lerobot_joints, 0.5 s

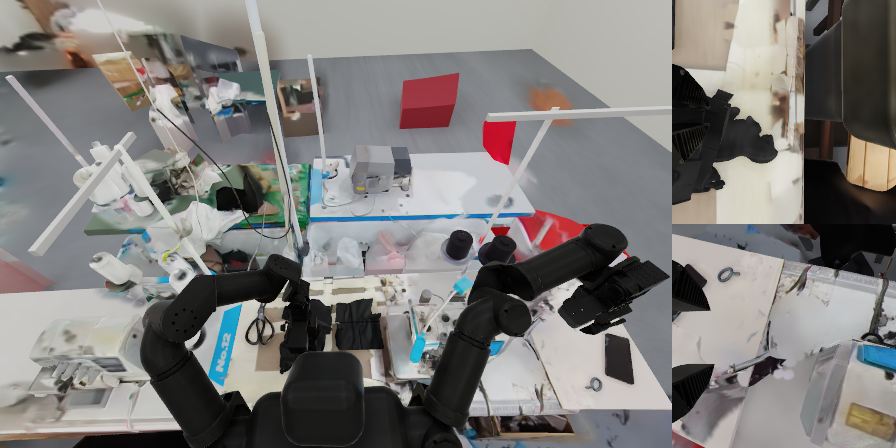R joints 45 -156 85 -46 42 -89 -90, 229 -669 366, 6 -16 -99, 95 30 1, 42. L joints 31 160 36 -116 39 -40 -57, 240 73 175, -34 0 -94, 2 100 -1, 12. Camera -52 -39 1123, 66 0 -75, -4 -100 -3
{"right_j1.pos": 44.6, "right_j2.pos": -155.5, "right_j3.pos": 85.3, "right_j4.pos": -46.1, "right_j5.pos": 42.2, "right_j6.pos": -89.4, "right_j7.pos": -90.0, "right_grip.pos": 45, "left_j1.pos": 30.8, "left_j2.pos": 160.4, "left_j3.pos": 36.3, "left_j4.pos": -115.8, "left_j5.pos": 39.0, "left_j6.pos": -40.4, "left_j7.pos": -56.9, "left_grip.pos": 13}

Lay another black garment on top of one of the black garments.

{"right_j1.pos": 44.6, "right_j2.pos": -155.5, "right_j3.pos": 85.3, "right_j4.pos": -46.1, "right_j5.pos": 42.2, "right_j6.pos": -89.4, "right_j7.pos": -90.0, "right_grip.pos": 45, "left_j1.pos": 34.3, "left_j2.pos": 159.4, "left_j3.pos": 38.3, "left_j4.pos": -114.3, "left_j5.pos": 37.8, "left_j6.pos": -38.8, "left_j7.pos": -58.4, "left_grip.pos": 0}
